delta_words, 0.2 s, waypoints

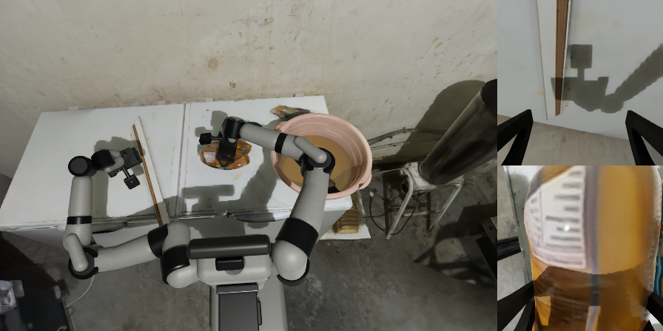R -118 904 533, -26 96 -14, 7 16 99, 75. L -505 890 500, -22 91 34, -85 0 -53, 80. Camera 1073, -2 88 48, 100 2 0

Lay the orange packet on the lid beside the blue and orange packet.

R left 47 down 52 near 4 ccw 10 close 40 L right 0 tipaway 1 open 1
